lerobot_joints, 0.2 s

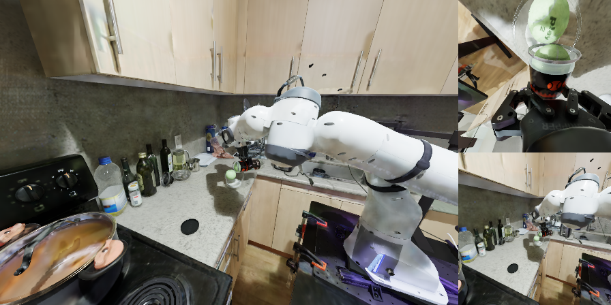R joints 38 70 -74 -97 52 114 75, 592 -258 112, -17 -26 -95, 85 -53 -1, 74. Camera 214 563 523, 50 -80 -33, -84 -54 2
{"j1.pos": 38.1, "j2.pos": 70.3, "j3.pos": -73.6, "j4.pos": -96.6, "j5.pos": 51.6, "j6.pos": 113.6, "j7.pos": 75.0, "grip.pos": 84}

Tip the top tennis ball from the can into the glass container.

{"j1.pos": 33.7, "j2.pos": 64.4, "j3.pos": -70.5, "j4.pos": -101.2, "j5.pos": 58.6, "j6.pos": 116.5, "j7.pos": 64.8, "grip.pos": 39}
